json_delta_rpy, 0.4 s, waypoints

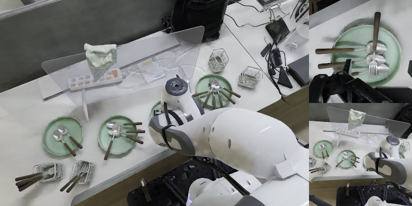R 354 -12 168, 0 0 -100, 42 91 0, 89. Camera 138 173 1039, 34 -17 -92, -45 -89 0

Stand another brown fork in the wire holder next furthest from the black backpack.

{"arm": {"position": {"x": -48.4, "y": 33.4, "z": -87.6}, "rotation": {"roll": 0.3, "pitch": 0.3, "yaw": 0.3}, "grip": 0.40}}
